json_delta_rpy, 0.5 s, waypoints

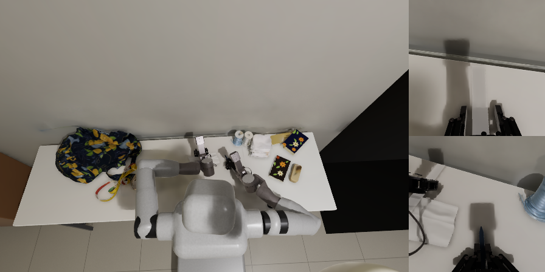R 421 -133 12, 75 36 -55, 43 -90 0, 7. L 496 42 17, 73 14 -67, 19 -98 1, 43. Camera -98 1 1309, 47 1 -88, -3 -100 -2

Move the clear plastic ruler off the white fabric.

{"right": {"position": {"x": 1.0, "y": 0.9, "z": -1.5}, "rotation": {"roll": 0.0, "pitch": -0.1, "yaw": 0.6}, "grip": 0.00}, "left": {"position": {"x": 0.4, "y": -1.6, "z": -2.4}, "rotation": {"roll": 0.1, "pitch": -0.2, "yaw": -0.2}, "grip": 0.63}}
